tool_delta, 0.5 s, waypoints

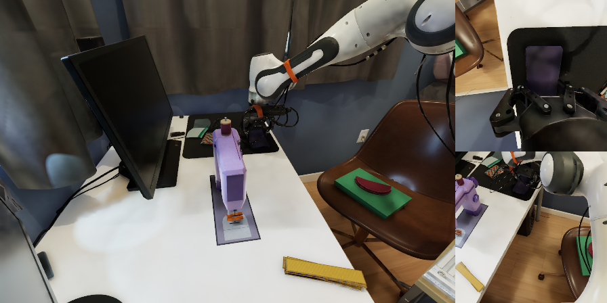R 124 451 794, 0 100 0, -100 0 -9, 76. Camera 460, -1 55 83, 100 2 0

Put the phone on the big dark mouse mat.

R500500500500501500513
